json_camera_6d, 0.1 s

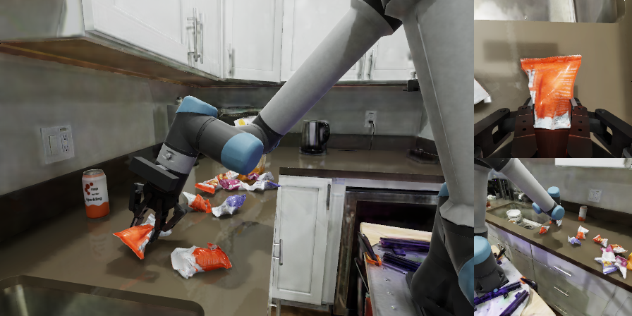R -200 157 552, -43 90 11, -87 -44 22, 35. Camera 321, 1 -98 -21
{"arm": {"position": [-0.200, 0.157, 0.552], "rotation": [-0.241, 0.003, -0.971, -0.872, -0.440, 0.215], "gripper": 0.035}}

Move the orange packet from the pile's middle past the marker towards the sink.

{"arm": {"position": [-0.199, 0.166, 0.554], "rotation": [-0.244, 0.000, -0.970, -0.874, -0.433, 0.220], "gripper": 0.000}}
